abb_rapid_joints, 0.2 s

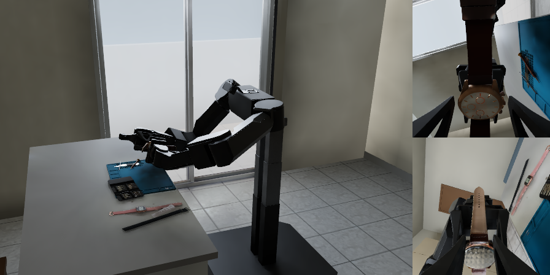R joints -39 14 25 -84 -116 -9 65, 601 5 156, 1 100 9, 26 8 -96, 35. L joints 85 -38 -110 88 -20 28 32, 574 19 150, 0 -100 -8, 26 8 -96, 66. Torso joints 120. Base. Camera 901 1685 805, -31 -89 -34, -95 32 0
T_ROB_R: MoveAbsJ [-39.1,13.7,24.6,-84.3,-116.3,-9.0,64.6], vmax, fine, tool0;
T_ROB_R: g_MoveTo 34.9;
T_ROB_L: MoveAbsJ [84.6,-38.3,-110.0,88.1,-20.4,28.3,31.8], vmax, fine, tool0;
T_ROB_L: g_MoveTo 66.1;
Set_torso [120.0];
Set_base [0.0,0.0,0.0];

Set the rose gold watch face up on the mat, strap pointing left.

T_ROB_R: g_MoveTo 28.8;
T_ROB_L: MoveAbsJ [84.5,-38.2,-110.0,88.2,-20.5,28.3,31.8], vmax, fine, tool0;
T_ROB_L: g_MoveTo 66.4;
